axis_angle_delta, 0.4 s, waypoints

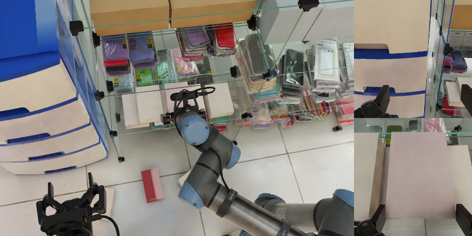R 478 -139 393, 55 0 -84, 0 -100 0, 88. L 217 184 699, 94 10 -33, 10 -99 0, 88. Camera -3 -5 1527, 38 -10 -92, -16 -99 4

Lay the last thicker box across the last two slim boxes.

right position: -7.5 0.0 4.9; rotation: 0.66 -0.75 0.09 0.3; gripper: 8.8
left position: 0.0 0.0 0.0
